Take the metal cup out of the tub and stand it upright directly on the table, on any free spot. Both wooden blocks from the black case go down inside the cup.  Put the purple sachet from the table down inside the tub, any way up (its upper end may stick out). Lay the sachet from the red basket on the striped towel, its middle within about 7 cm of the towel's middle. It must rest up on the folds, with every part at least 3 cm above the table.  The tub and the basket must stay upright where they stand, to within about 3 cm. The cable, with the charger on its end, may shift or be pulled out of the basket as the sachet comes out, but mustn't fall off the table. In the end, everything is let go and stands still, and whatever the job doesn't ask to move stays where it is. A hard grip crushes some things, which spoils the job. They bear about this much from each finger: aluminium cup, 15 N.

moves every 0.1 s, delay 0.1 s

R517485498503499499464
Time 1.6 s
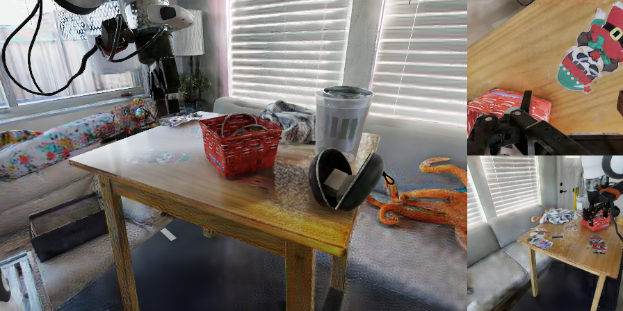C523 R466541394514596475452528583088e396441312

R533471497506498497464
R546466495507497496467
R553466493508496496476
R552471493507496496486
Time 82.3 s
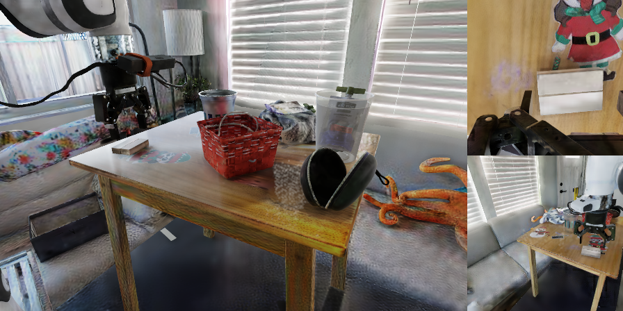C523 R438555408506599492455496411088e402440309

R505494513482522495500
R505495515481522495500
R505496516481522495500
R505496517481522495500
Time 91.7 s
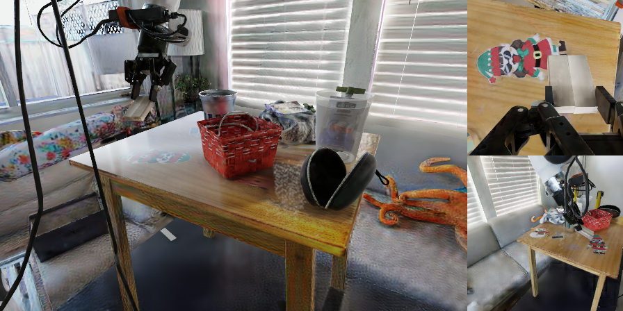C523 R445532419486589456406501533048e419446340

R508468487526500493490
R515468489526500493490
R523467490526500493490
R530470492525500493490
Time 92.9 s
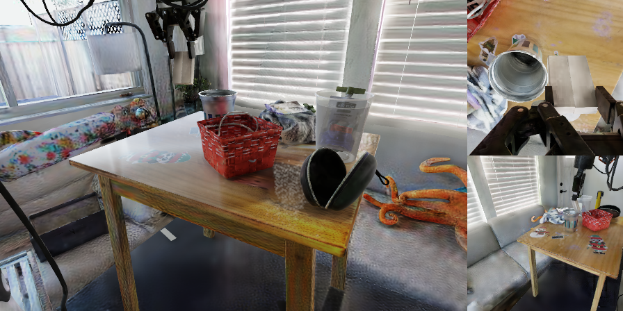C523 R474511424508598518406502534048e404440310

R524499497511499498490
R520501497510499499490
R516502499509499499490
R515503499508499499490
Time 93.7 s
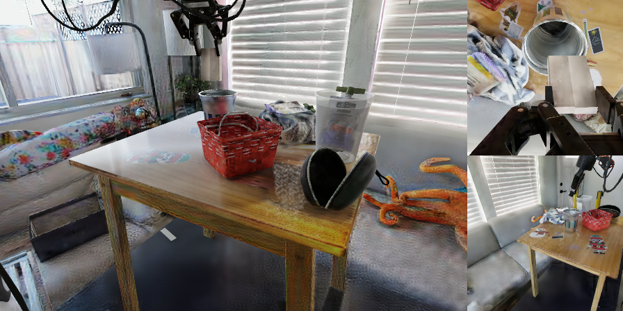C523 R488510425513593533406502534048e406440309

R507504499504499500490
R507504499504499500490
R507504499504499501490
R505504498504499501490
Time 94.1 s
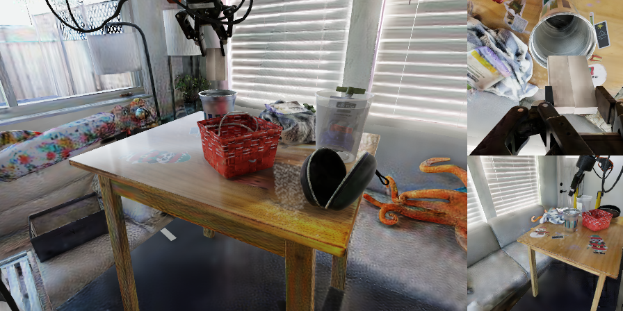C523 R490510426515592536406502534048e406440309

R502504498503499501490
R500504497
R498504497
R498504497
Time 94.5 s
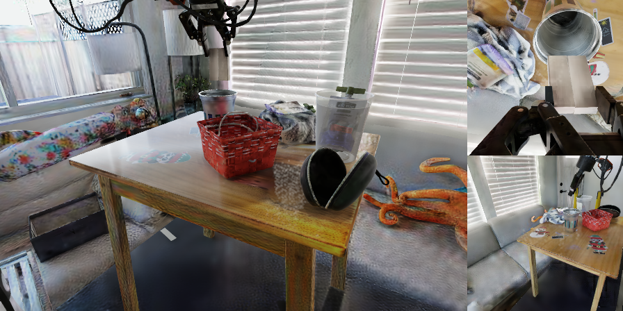C523 R492511426515592537406501534048e407440309

R498504497
R498503497
R498501497
R497499498
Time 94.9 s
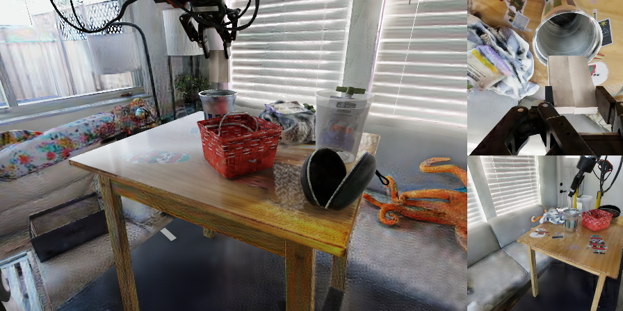C523 R492512425514591538406500533048e407440309

R497498499
R497498499
R498498499
R498499500
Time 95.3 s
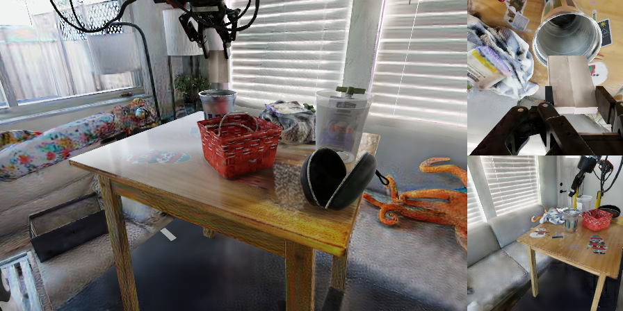C523 R491512425514591539406500533048e406440308

hold
hold
hold
hold
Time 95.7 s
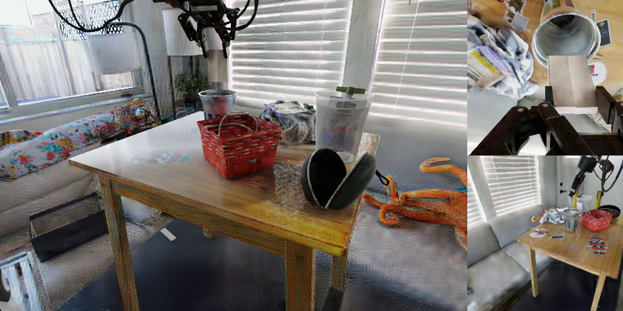C523 R491511425514591539406500533048e406440308

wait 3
R500511500
R499522500
R499535501
R500544501
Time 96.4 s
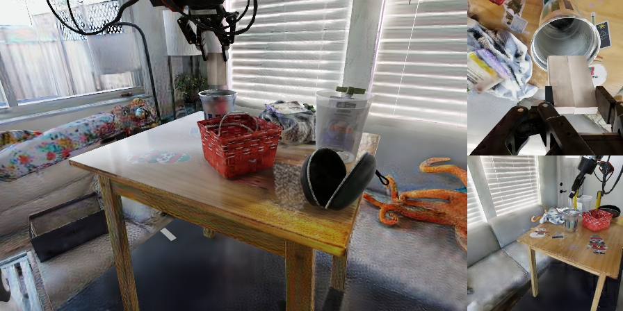C523 R490515425513591539406500533048e406440308

R502547502
R503544502
R503535502
R503528503
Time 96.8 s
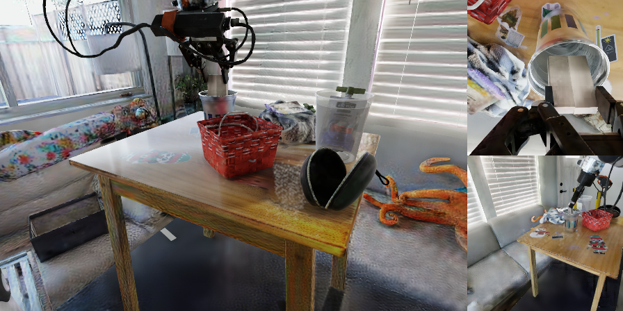C523 R490529424513591538406500534048e408440311

R502522503
R502518503
R502514503
R503512503
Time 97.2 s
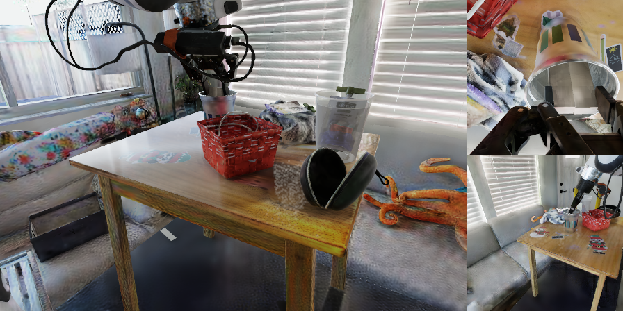C523 R490534424513591538406500534048e410440313

R503511503
R503511503
R503512503
R502512503
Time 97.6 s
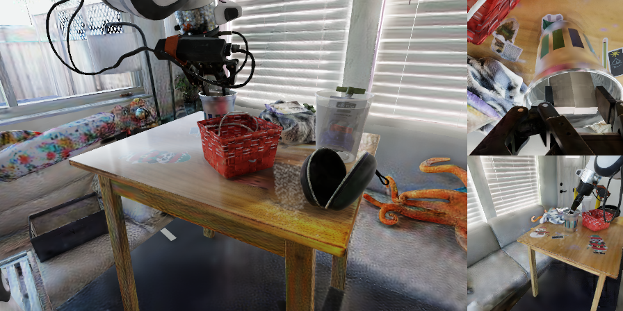C523 R490537424513591538406500534048e410440314

R502509503
R502506502
R503503502
R503502502
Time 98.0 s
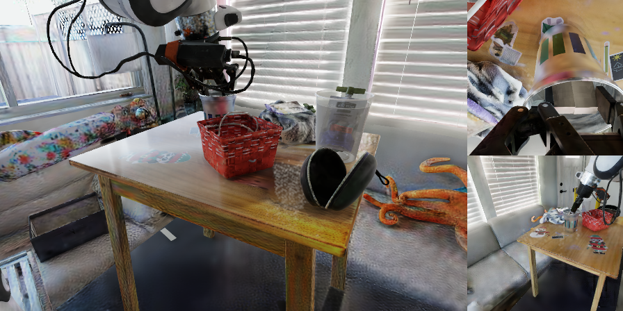C523 R490539424513591538406500534048e411440314

R503502503
R502502503
R502502503
R502502502
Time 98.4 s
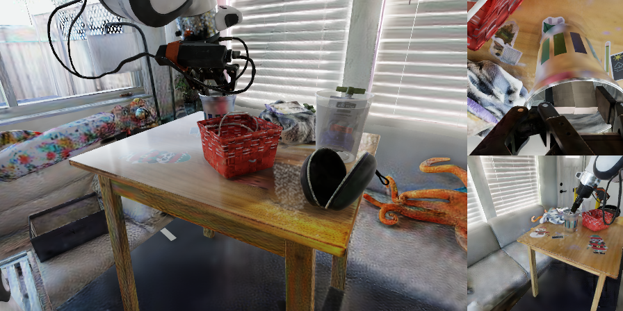C523 R490539425514591539406500533048e411440315

R501501502
hold
R501499501
R501498501
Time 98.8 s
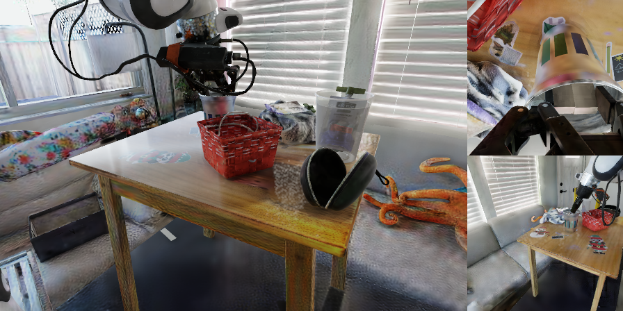C523 R491540425514591539406500533048e411440315

R501498501
R501498501
R501498501
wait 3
R500501500499500500514
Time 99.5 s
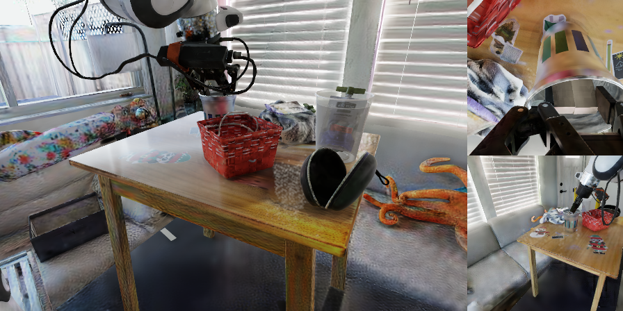C523 R491539425514591539406500533048e411440315

hold
hold
R499501499499500500496
R499501499499500500493
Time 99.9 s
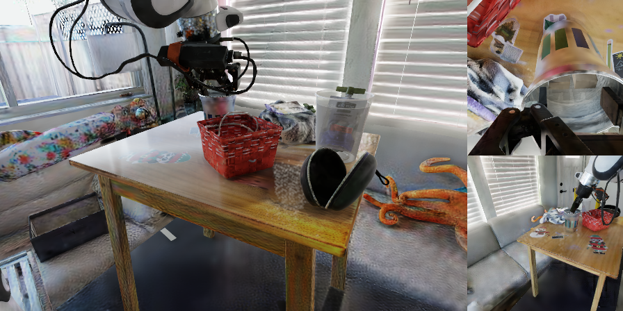C523 R491539425514591539406500533060e412440315

R499501499499500500493
hold
hold
hold
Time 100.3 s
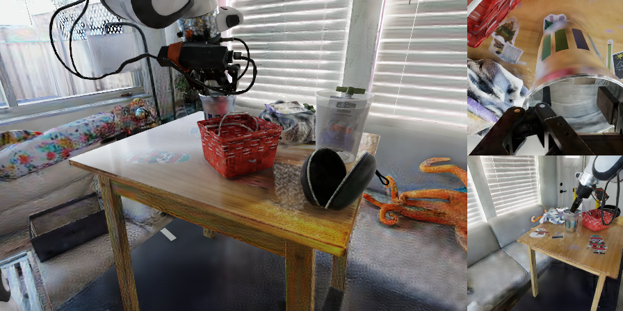C523 R491540425514591539406500533053e412440315

hold
hold
hold
hold
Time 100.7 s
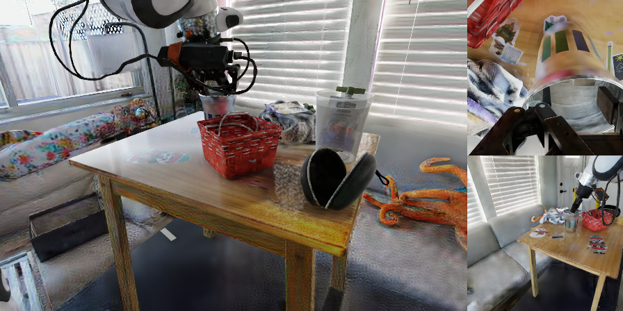C523 R491540425514591538405501532053e412440315

hold
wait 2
R500487498
R499475496
R498463493498500501500
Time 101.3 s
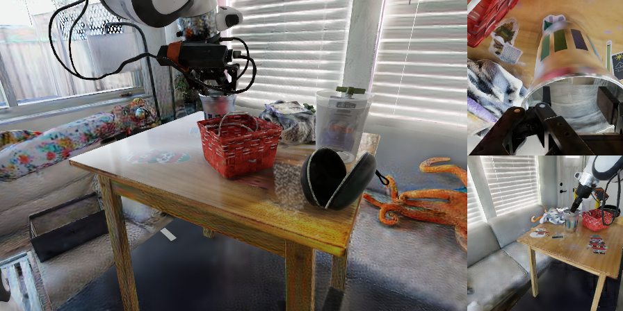C523 R491538425514592538406500533053e411440315

R497455490496500502500
R496449486490500504500
R495446484484500506500
R496445485480501507500
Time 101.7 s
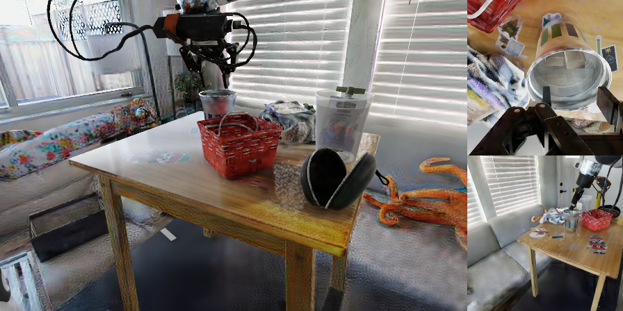C523 R489525422510595529405500532053e409440312

R497445487478501507500
R500463495484500505500
R504481502491500503500
R506498506496500502500
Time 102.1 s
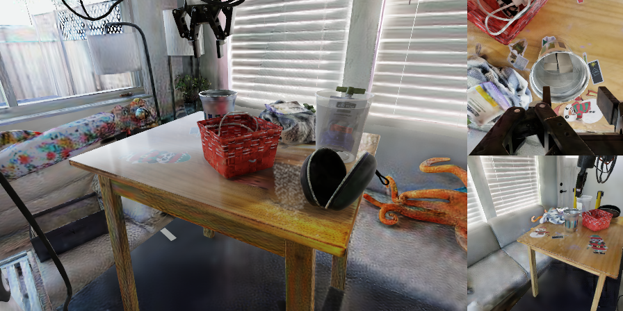C523 R487510417505599512406501533053e409440314

R505505505
R504505504
R502502504
R501500503
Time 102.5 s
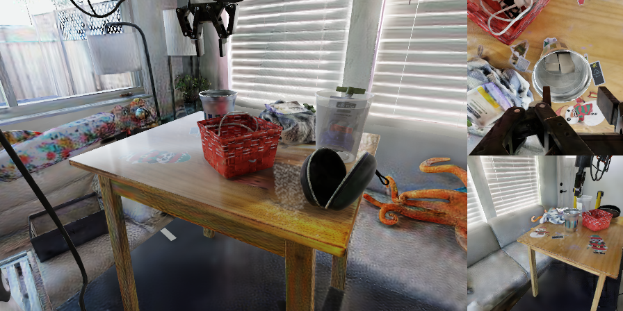C523 R488511418504599510406500534053e411440316

R500499502
hold
hold
hold
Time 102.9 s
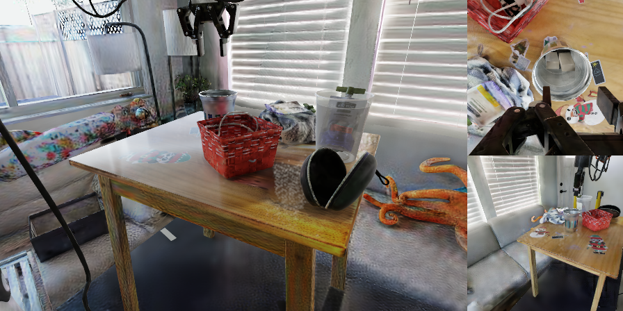C523 R489511418504599510406500534053e412440317

hold
hold
hold
hold
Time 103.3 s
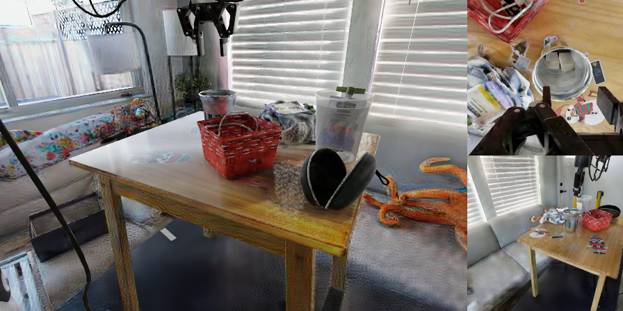C523 R489511418504599510406500534053e412440317

hold
hold
hold
hold
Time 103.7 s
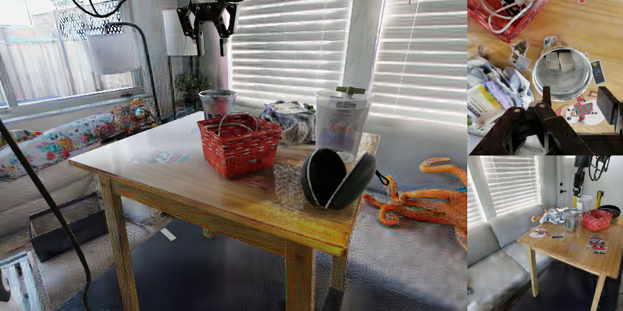C523 R489511418504599510406500534053e412440317

hold
hold
hold
hold
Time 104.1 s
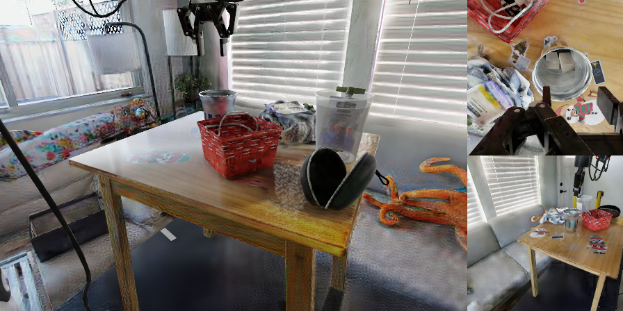C523 R489511418504599510406500534053e412440317

done
